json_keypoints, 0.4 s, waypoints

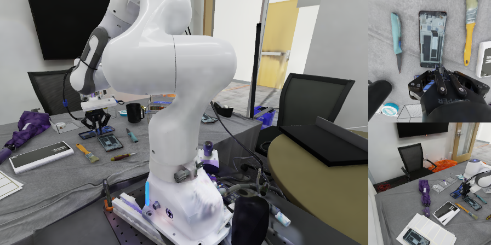R 589 25 33, 0 -1 -100, 4 100 -1, 14. Camera -315 224 433, 72 -58 -38, -63 -78 0
{"arm": {"points": [589.7, 26.1, 152.8, 588.4, 7.7, 33.0, 589.8, 41.9, 32.6]}}

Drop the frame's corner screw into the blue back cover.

{"arm": {"points": [592.2, 27.9, 141.4, 591.0, 11.1, 21.4, 592.4, 44.8, 21.4]}}
